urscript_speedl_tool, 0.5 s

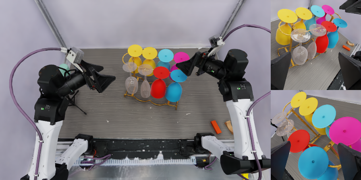R 205 562 455, -65 18 74, 74 38 56, 87. L -128 520 377, 77 6 64, 63 -30 -72, 87. Camera 965, -2 87 50, 100 2 0

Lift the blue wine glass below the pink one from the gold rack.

speedl(in_tool([-0.033, -0.009, -0.004, 0.13, -0.12, -0.36]), a=5) # right
rq_move(0) # right
speedl(in_tool([0.000, 0.000, 0.000, 0.00, 0.00, 0.00]), a=5) # left
rq_move(0) # left
